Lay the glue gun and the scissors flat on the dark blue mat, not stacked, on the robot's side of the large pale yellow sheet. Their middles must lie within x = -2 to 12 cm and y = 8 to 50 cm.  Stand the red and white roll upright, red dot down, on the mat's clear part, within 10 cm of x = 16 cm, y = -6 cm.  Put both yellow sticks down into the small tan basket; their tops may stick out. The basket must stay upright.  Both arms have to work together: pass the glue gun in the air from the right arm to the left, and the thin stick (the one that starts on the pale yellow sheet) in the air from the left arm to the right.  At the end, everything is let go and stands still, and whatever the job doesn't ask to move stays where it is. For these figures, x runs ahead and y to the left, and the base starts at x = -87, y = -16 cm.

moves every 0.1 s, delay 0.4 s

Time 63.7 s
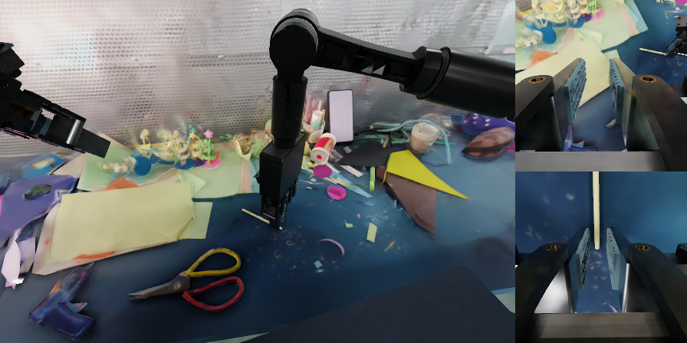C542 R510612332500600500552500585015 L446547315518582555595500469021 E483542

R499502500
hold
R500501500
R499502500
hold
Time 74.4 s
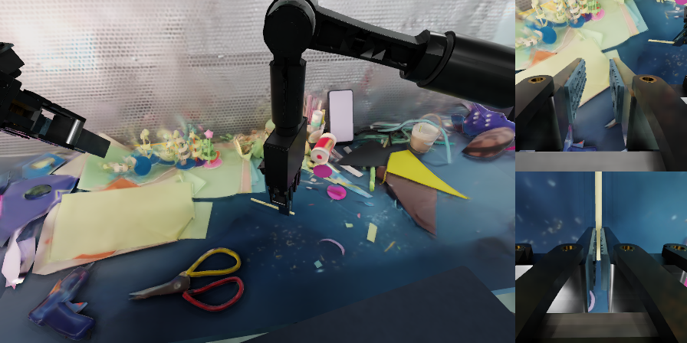C542 R517605337509599508542489590003 L446547315518582555595500469021 E483542

R540469526510489489500
R540469526510488489500
R523482515505494495500
R506495504
hold
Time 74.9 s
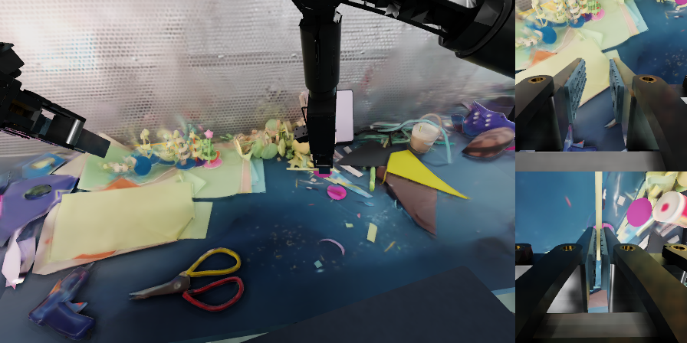C542 R538588352526592529515467593003 L446547315518582555595500469021 E484542

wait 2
R501500502500499499500
R505502508501498498500
R511503516503498496500
R517504523503497494500
R523504529504495492500
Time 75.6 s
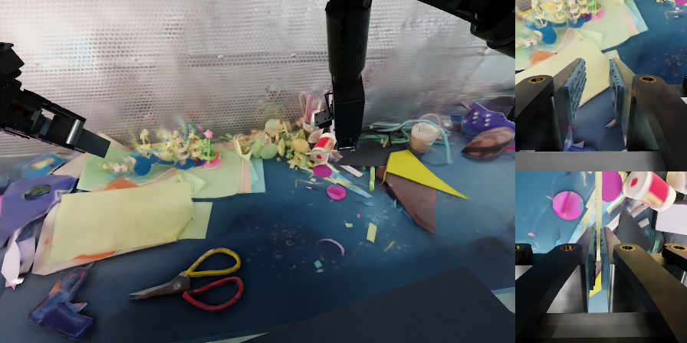C542 R547581358530588537505460592003 L446547315518582555595500469021 E484542

R529504534505495490500
R533503537505494488500
R538503539505494486500
R543501539505494484500
R546499538504494482500
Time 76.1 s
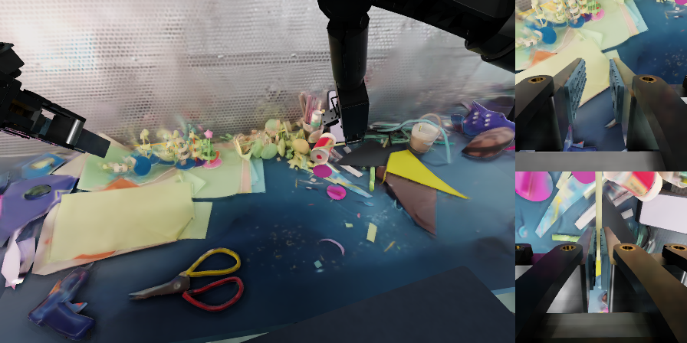C542 R555583369536582544494455589003 L446547315518582555595500469021 E484542

R548496536503494480500
R549493532503495478500
R550490528502496477500
R549488524501496477500
R546485520501497477500
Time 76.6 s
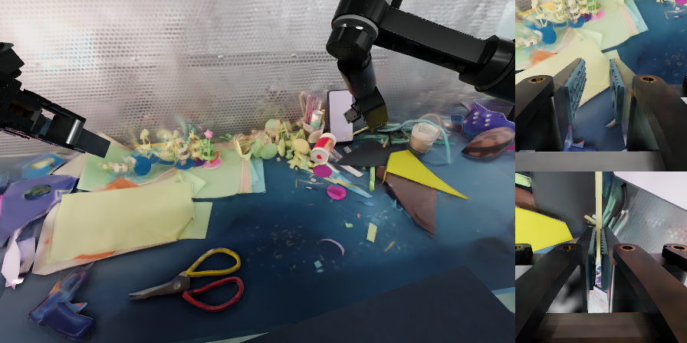C542 R578582390553564556468454583003 L446547315518582555595500469021 E484542

R543483515500498477500
R539482511499499477500
R535481507499500478500
R530481504499500480500
R524482502498501482500
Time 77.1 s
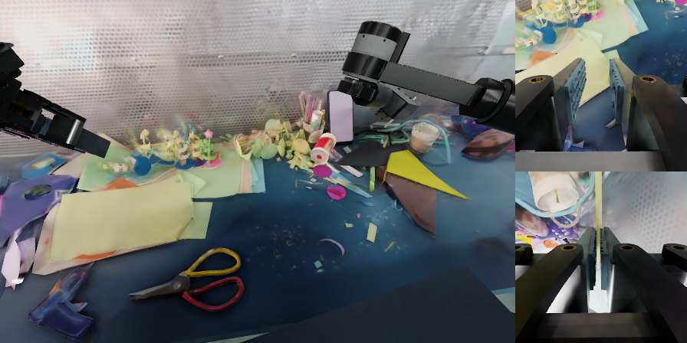C542 R603575404570535563444473578003 L446547315518582555595500469021 E484542

R519485500498501485500
R515487499499501488500
R511490499499501491500
R505495500500500495500
R502498500
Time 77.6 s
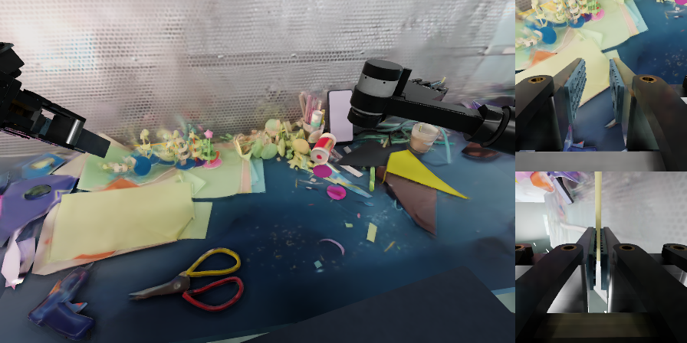C542 R619565407578508562438498578003 L446547315518582555595500469021 E484542

hold
hold
hold
hold
R501506499
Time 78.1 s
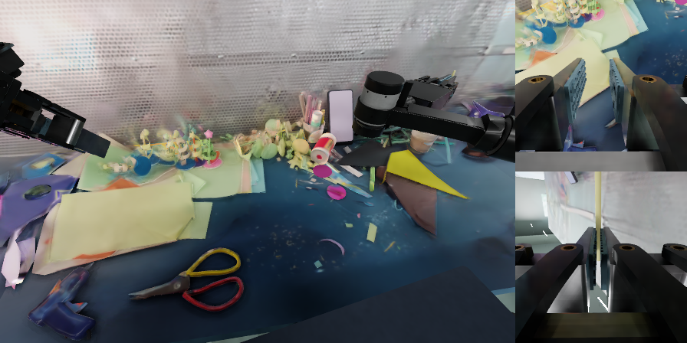C542 R623562407579500561439506579003 L446547315518582555595500469021 E484542

R501512499499501500500
R501509499
R500509500
R500512500
R501513499
R501513499
R501513499
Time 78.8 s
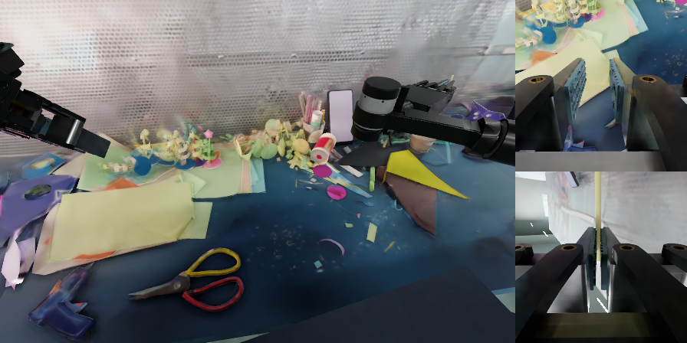C542 R623565407579500561439507579003 L446547315518582555595500469021 E484542

R500513499
R500514499
R501514499
R501513499
R501513499
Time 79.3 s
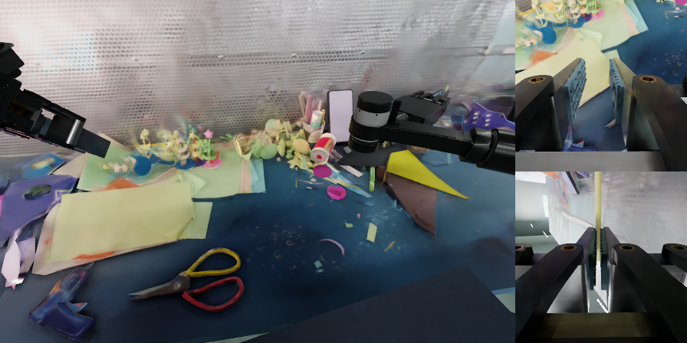C542 R623572406579500561439507579003 L446547315518582555595500469021 E484542

R501513499
R501513499
R500513499
R500514500
R501514500
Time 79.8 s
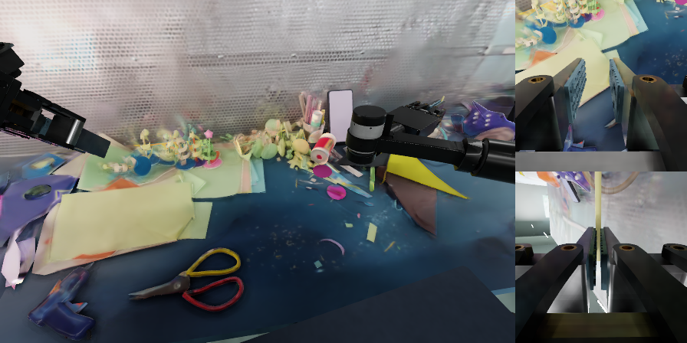C542 R624579406579500561439507579003 L446547315518582555595500469021 E484542

R501513499
R500513499
R500513499
R500508499500500500519
R500502500500500500519
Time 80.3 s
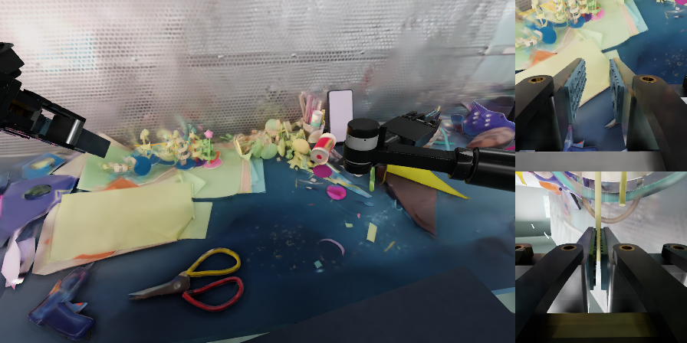C542 R624586405579500561439507579003 L446547315518582555595500469021 E484542

R500500500500500500514
hold
hold
hold
hold
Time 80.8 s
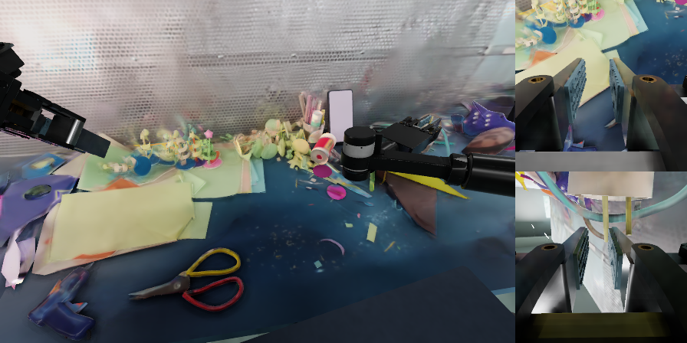C542 R624590405579500561439507579019 L446547315518582555595500469021 E484542

R500480500
R500460500
R490462498505502507540
R480471495508504515540
R475473495508505516535
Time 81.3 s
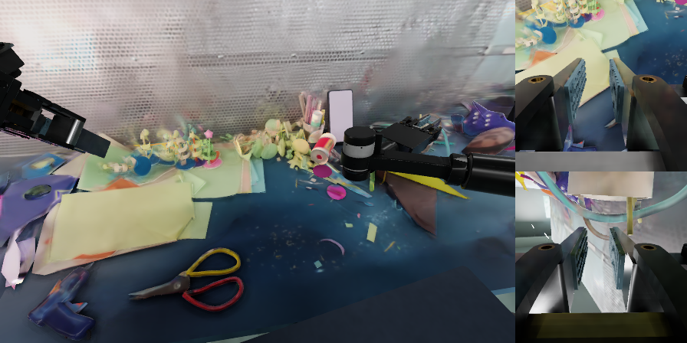C542 R624589405579500561439507579020 L446547315518582555595500469021 E484542

R476472495508505516516
R475473495508504516506
R475472495508505516500
R475473495508505516500
R475473495508504516500
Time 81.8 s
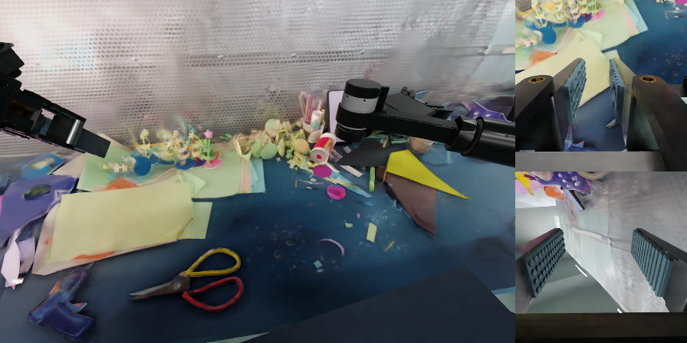C542 R616572403582510556445487582062 L446547315518582555595500469021 E484542

R475473495508504516500
R475473494508505517500
R475473494508505516500
R475472495508505516500
R486484497504502509500
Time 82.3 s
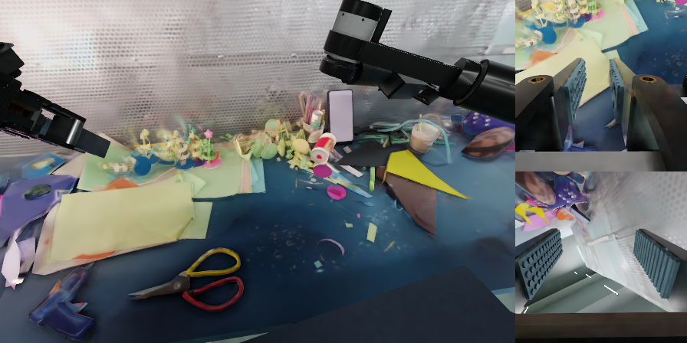C542 R604558400581528552461459583064 L446547315518582555595500469021 E484542

R496495499
hold
hold
hold
R500501500
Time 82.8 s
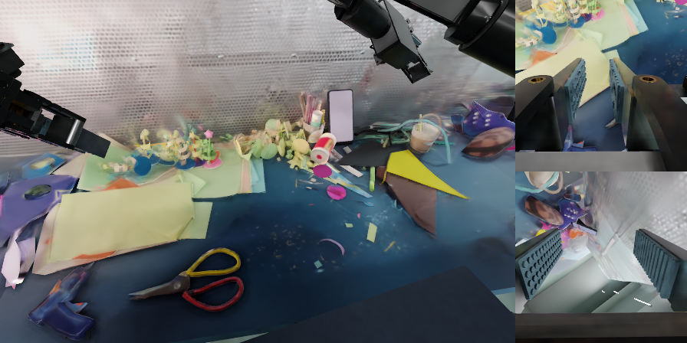C542 R593547398576541550479442579064 L446547315518582555595500469021 E483542

R499503501501501502500
R498506502502501504500
R498510503503501506500
R497513504504502508500
R497516505505503510500
R495519505506503512500
R494521504506504513500
R494523504506505515500
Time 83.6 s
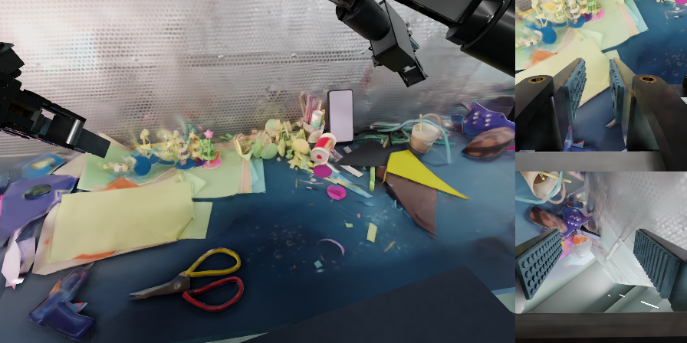C542 R593550399574544550485438577064 L446547315518582555595500469021 E483542

R492525503506506516500
R491526502506507517500
R489527502506508519500
R487528501506510520500
R486528499506511521500
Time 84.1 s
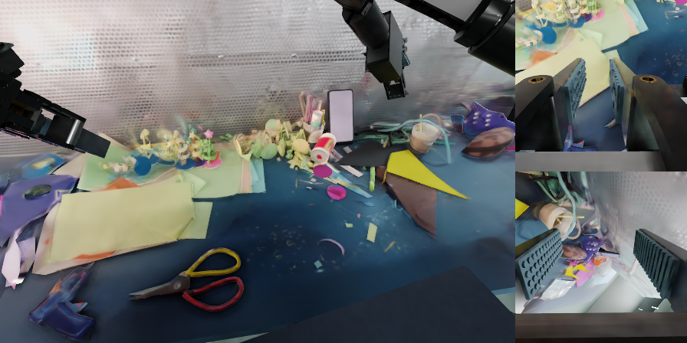C542 R589561401566556550509428569064 L446547315518582555595500469021 E484542

R485528497505512521500
R483527496505513521500
R481526495504514522500
R481524494503515523500
R480522493502517522500
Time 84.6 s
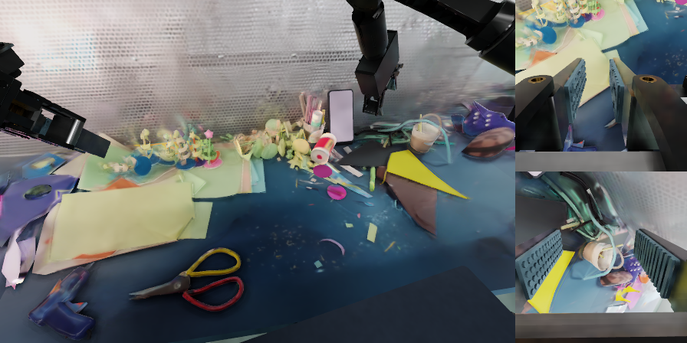C542 R583576401550572548548431554064 L446547315518582555595500469021 E484542

R479520492501518521500
R478518492500518521500
R479516491500518521500
R479513491499518520500
R479511491498517519500
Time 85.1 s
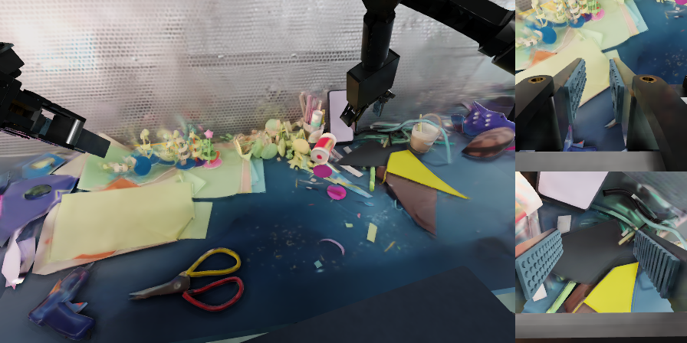C542 R572589398529586541586457528064 L446547315518582555595500469021 E484542

R479509491497517517500
R481507491496517516500
R482505492496516515500
R484503493497515514500
R485502494497513512500
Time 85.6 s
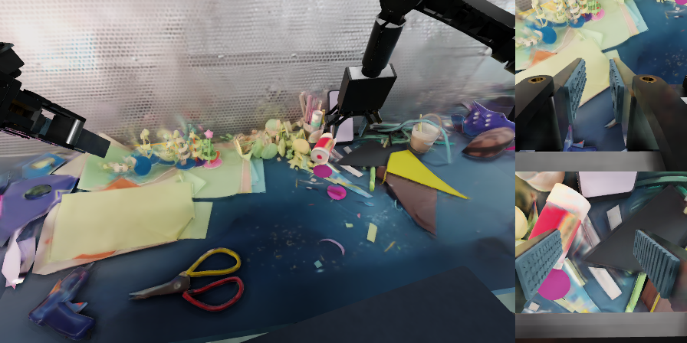C542 R560596393507594533600494495064 L446547315518582555595500469021 E484542

R487502495496511510500
R489501495496510509500
R492500496497508507500
R494500498498505505500
R497500499499503502500
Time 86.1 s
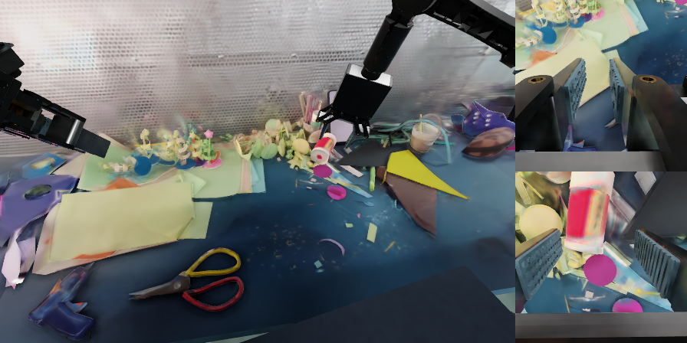C542 R550598389491596527592518466064 L446547315518582555595500469021 E484542

hold
hold
hold
hold
hold
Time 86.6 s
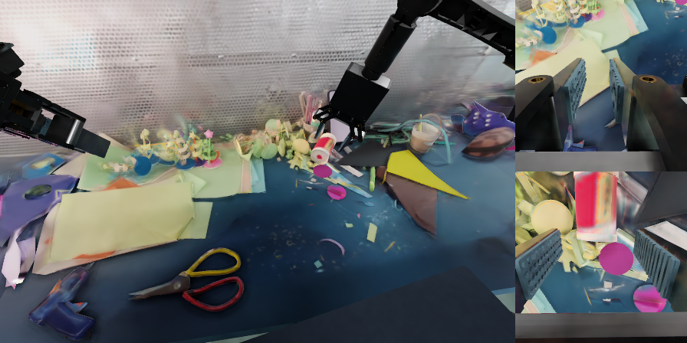C542 R547598388484596524586525455064 L446547315518582555595500469021 E484542

R498505502497500502500
R497510504494500504500
R497512505493500504500
R496512505493500504500
R497512505495499503500
R499512505496499502500
R499512505496499502500
R499512505496499502500
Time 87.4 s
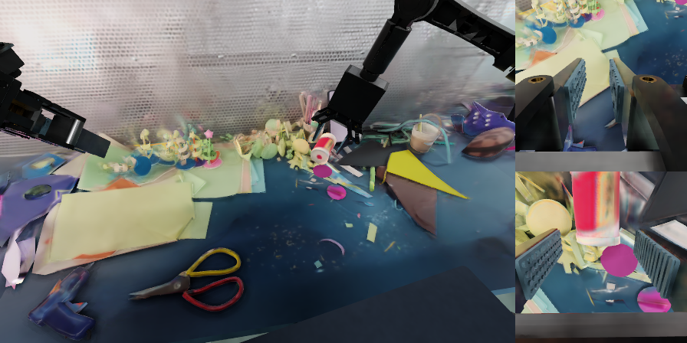C542 R546602389480597516584526453064 L446547315518582555595500469021 E484542

R499512504496499502500
R499512504496498502500
R499507503498499501495
R499502501499500500495
R500500500500500500495
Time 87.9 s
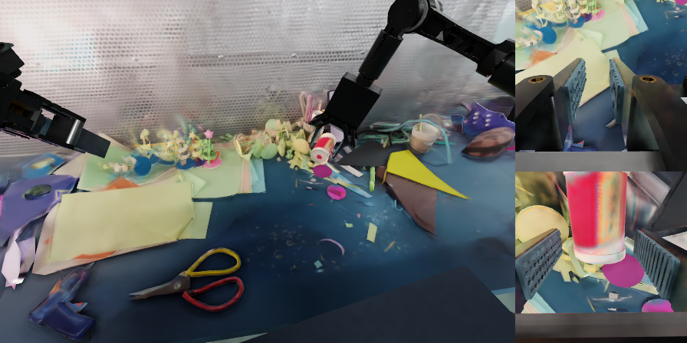C542 R546609392475597508584526452064 L446547315518582555595500469021 E484542

R500500500500500500494
R500500500500500500494
R500500500500500500494
R500500500500500500494
R500500500500500500495
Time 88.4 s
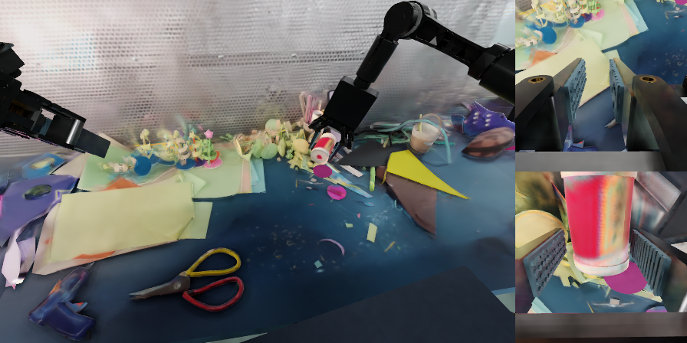C542 R545611393474596505584525453058 L446547315518582555595500469021 E484542

R500500500500500500494
R500500500500500500494
R500500500500500500495
R500500500500500500494
R500500500500500500494
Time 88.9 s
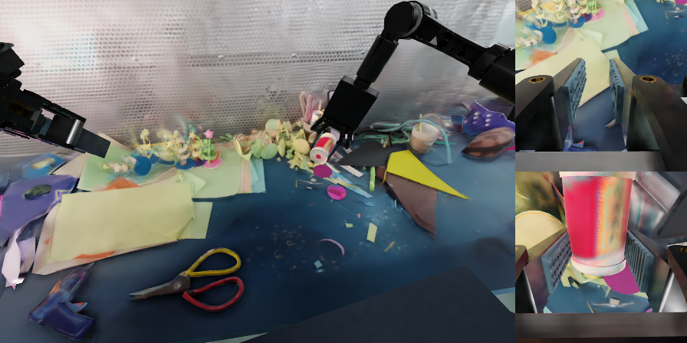C542 R545611393474596505584525453045 L446547315518582555595500469021 E484542

R500500500500500500495
R500500500500500500494
R500500500500500500495
R500500500500500500495
R500481487500500500507
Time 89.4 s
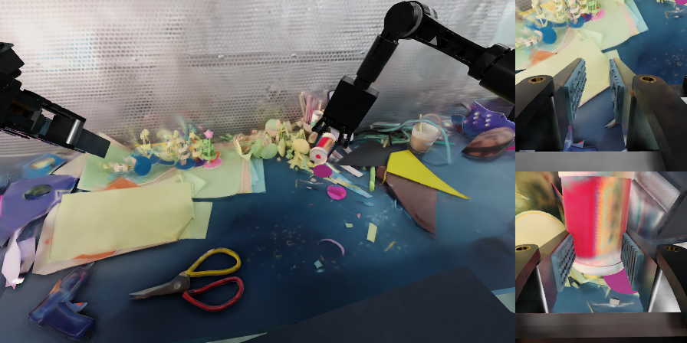C542 R545611393474596505584525453037 L446547315518582555595500469021 E484542

R500462474
R493463475501492503500
R487471480502484506500
R486473481501483506500
R485472481501483506500
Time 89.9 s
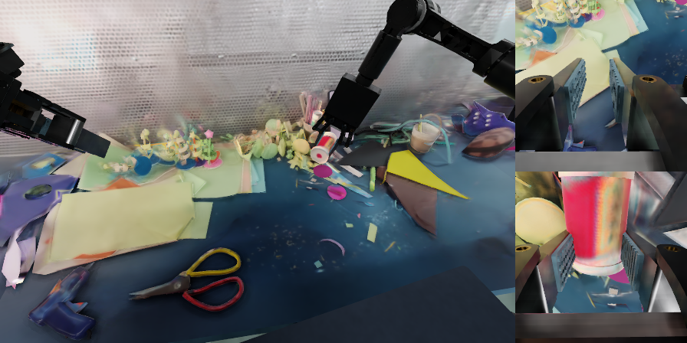C542 R545606389474596505584525453037 L446547315518582555595500469021 E484542

R485473481501483507500
R485473480501483507500
R485473480501483506500
R485473480501483506500
R491485489501491503500
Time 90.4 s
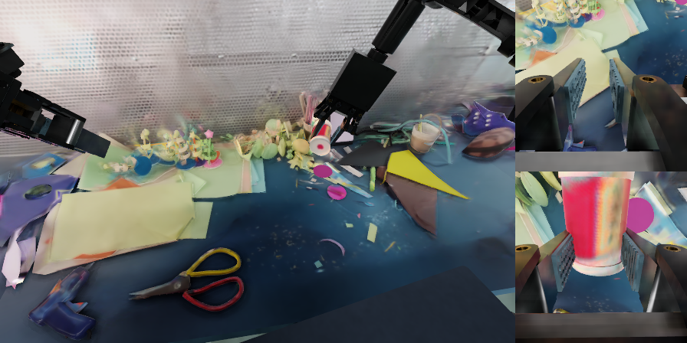C542 R538590378464593498591535479037 L446547315518582555595500469021 E484542

R498497498
hold
hold
hold
R499500499
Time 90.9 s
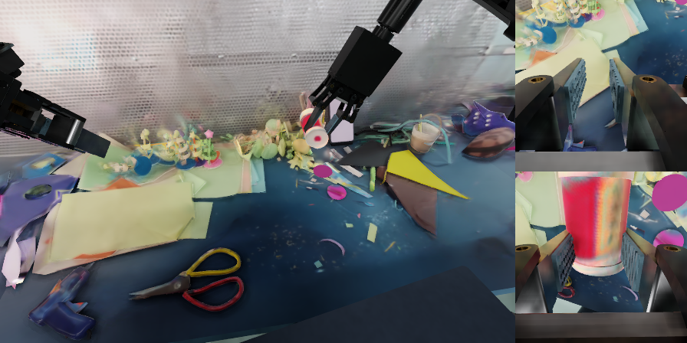C542 R532579369457590489590544503037 L446547315518582555595500469021 E484542

R499502499500498501500
R498503498500495501500
R496505496500493502500
R495506494501492503500
R495507493501490503500
R494509492501488504500
R493510492501487505500
R492510491501486505500
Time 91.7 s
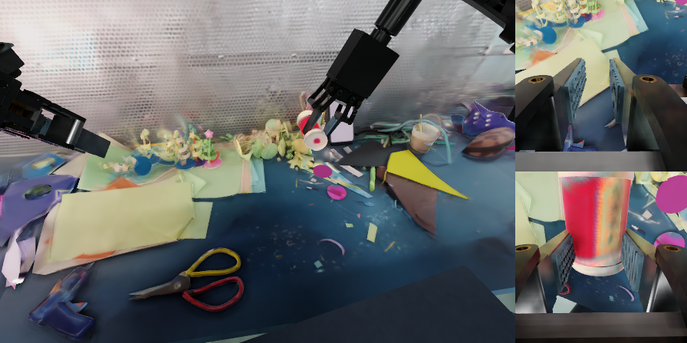C542 R531580368456589486588545511037 L446547315518582555595500469021 E484542

R491511489502485506500
R491511488502483508500
R491511488502483508500
R491512487502483509500
R490512486503482510500
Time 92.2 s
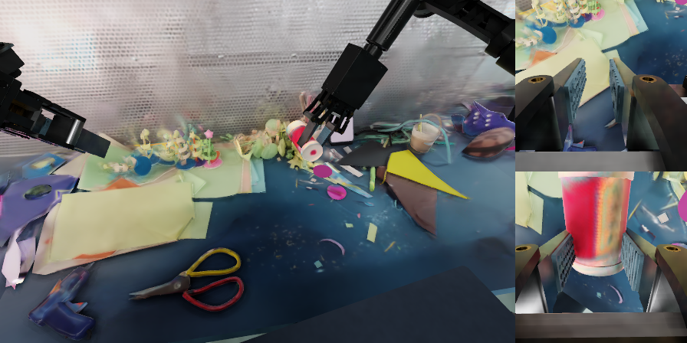C542 R527585364453585477578552534037 L446547315518582555595500469021 E484542

R490512487503482511500
R490511486503482512500
R490511486503483513500
R491510486504483514500
R491510486504484515500
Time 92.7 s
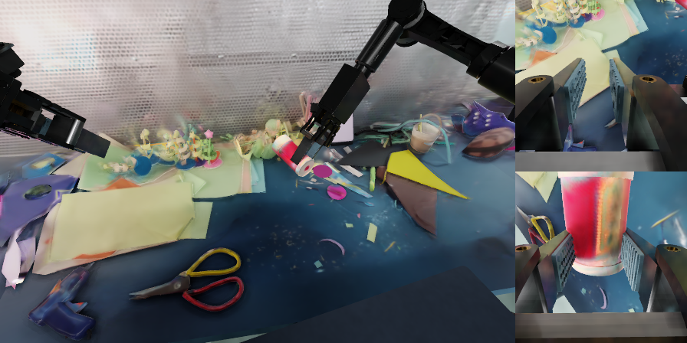C542 R522591357448578464551561560037 L446547315518582555595500469021 E484542

R491509487504485515500
R491509487504485515500
R491508487505486516500
R492507488505487517500
R493507488505488517500
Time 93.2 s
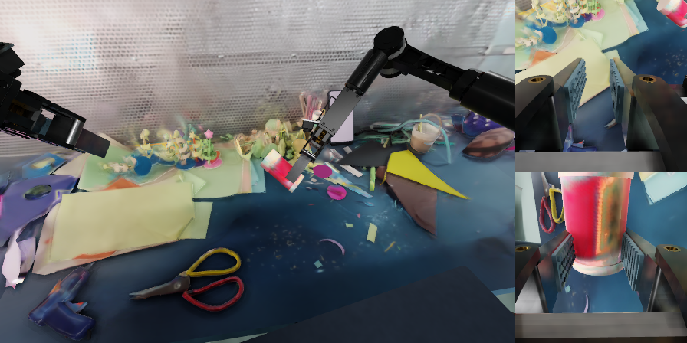C542 R517596349443567452510564577037 L446547315518582555595500469021 E484542

R492507489505489516500
R493506490505490516500
R493505491505491516500
R494504491505492516500
R494504492505493515500
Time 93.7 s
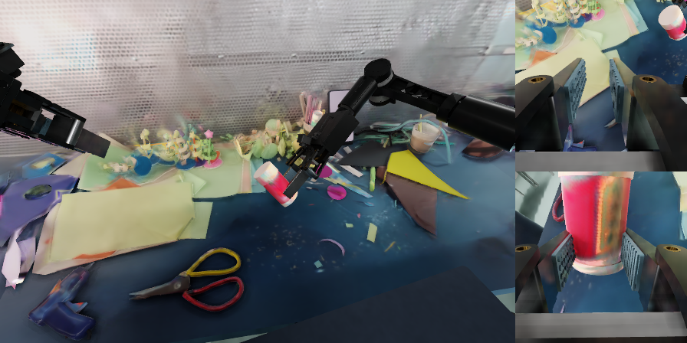C542 R513600343438553442469551580037 L446547315518582555595500469021 E484542

R495504493505494514500
R496504494505495513500
R496503495504496512500
R496503495504496511500
R497503495504497510500
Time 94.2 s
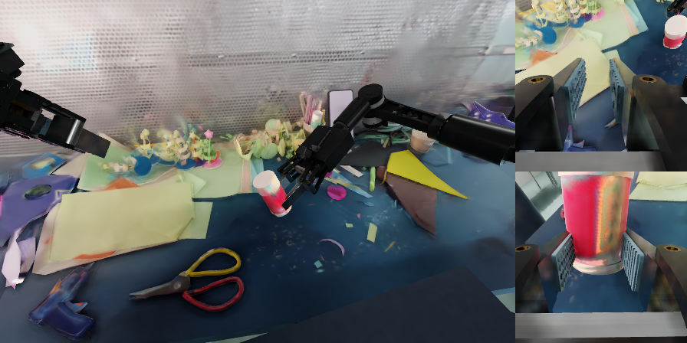C542 R509603338434540437443529577037 L446547315518582555595500469021 E484542

R497502496503498509500
R498501497502498508500
R498501498502499506500
R498501499502500504500
hold
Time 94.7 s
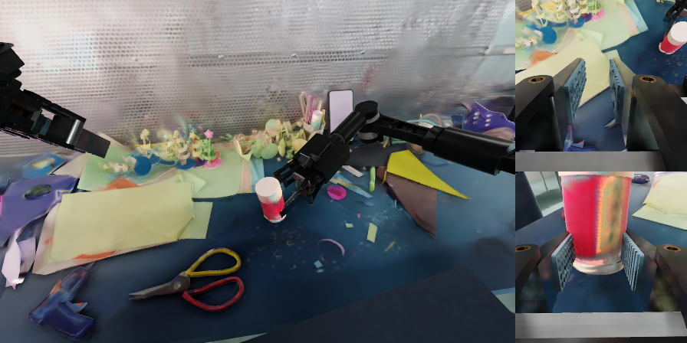C542 R507604335431530434433508574037 L446547315518582555595500469021 E484542

hold
hold
hold
hold
hold
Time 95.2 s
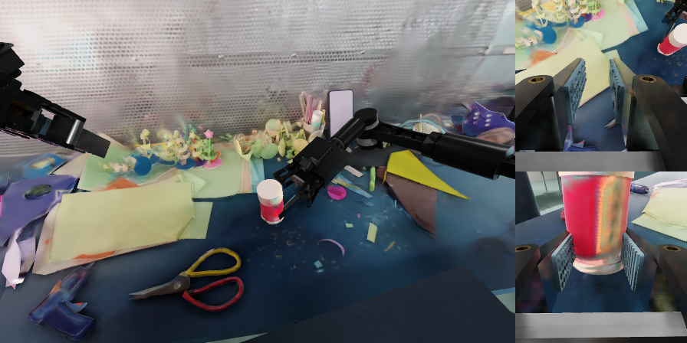C542 R506605335429527434432501573037 L446547315518582555595500469021 E484542

R500502499
R500505499
R500506500
R500506500
R500505499
R500505500
R500506500
R500506499500499500500
R500503500500499500537
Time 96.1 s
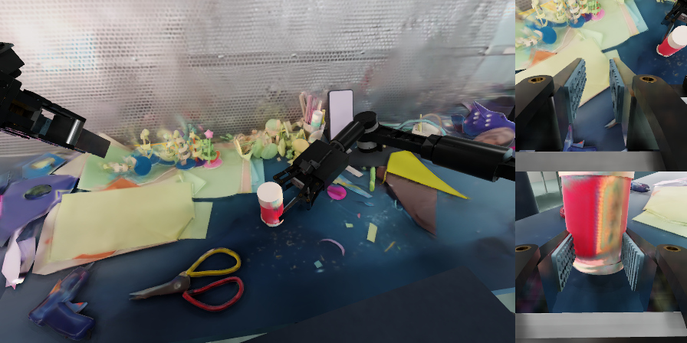C542 R507607334429526434432500573037 L446547315518582555595500469021 E484542

R500501500500500500537
R500500500500500500527
R500500500500500500509
hold
hold
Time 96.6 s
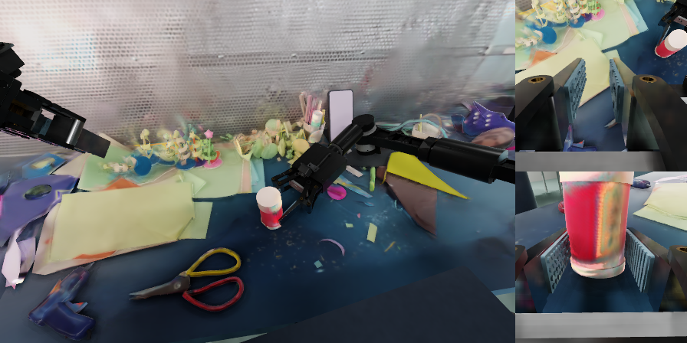C542 R506609335429526434432500573055 L446547315518582555595500469021 E484542

hold
R512487511
R524474522
R525468514
R524466502
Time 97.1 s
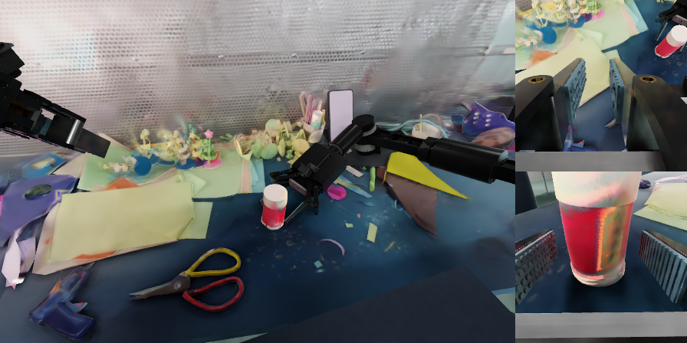C542 R506609335429526434432500573072 L446547315518582555595500469021 E484542

R521464490
R518463481
R516461483
R515459489
R508476495
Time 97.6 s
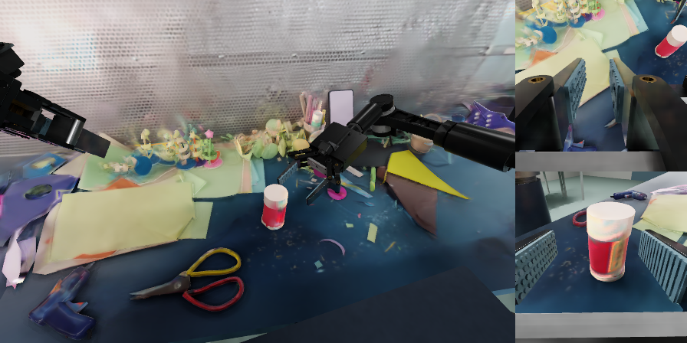C542 R518595339430526434432501573072 L446547315518582555595500469021 E484542

R502494499
hold
hold
hold
hold
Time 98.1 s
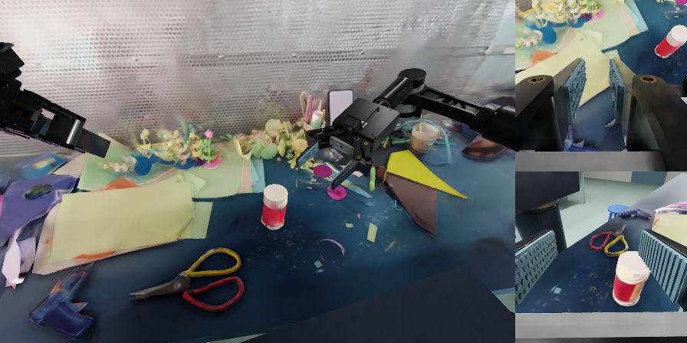C542 R524578333429526434432500573072 L446547315518582555595500469021 E484542

hold
hold
hold
hold
hold
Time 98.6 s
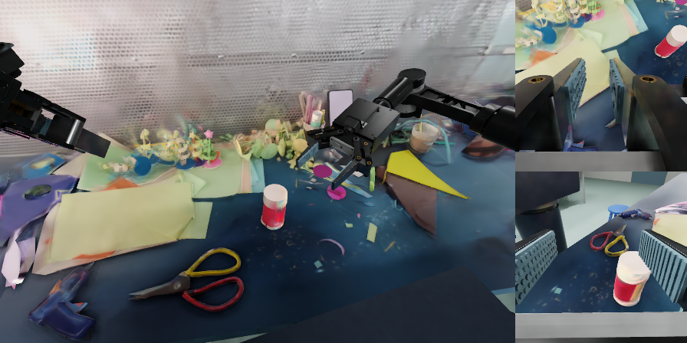C542 R524578333429526434432500573072 L446547315518582555595500469021 E484542

hold
hold
hold
hold
hold
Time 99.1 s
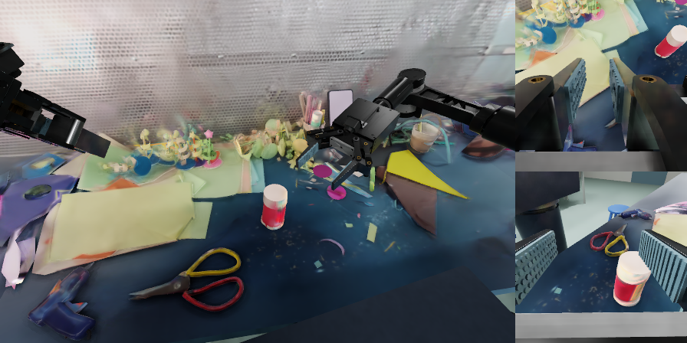C542 R524578333429526434432500573072 L446547315518582555595500469021 E484542

done
